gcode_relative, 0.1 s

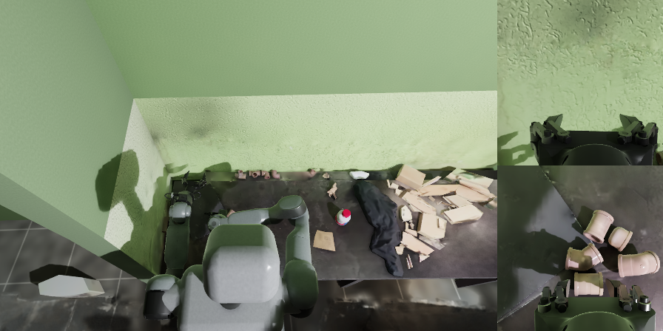R 398 66 27, 27 -2 -96, -8 -100 0, 57. L 653 219 219, 95 -13 -28, -14 -99 -1, 89. Camera -87 -47 1479, 53 -1 -85, -2 -100 1

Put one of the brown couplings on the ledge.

T1 G91 G1 X0.4 Y0.5 Z-0.9 A0.0 B0.0 C0.0 S45.1
